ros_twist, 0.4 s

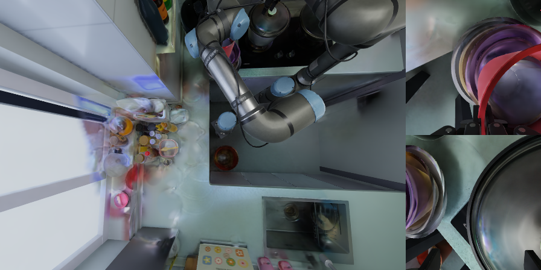R 444 -353 277, -2 36 -93, 18 -92 -35, 88. L 363 48 348, 7 -12 -99, 55 -82 14, 7. Camera -84 366 1000, 11 4 -99, -52 -85 -9

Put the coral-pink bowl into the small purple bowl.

right_twist: {linear: {x: 0.000, y: 0.000, z: 0.000}, angular: {x: 0.00, y: -0.01, z: 0.00}}
right_gripper: {position: 0.088}
left_twist: {linear: {x: 0.031, y: -0.036, z: -0.027}, angular: {x: 0.01, y: -0.05, z: -0.18}}
left_gripper: {position: 0.000}
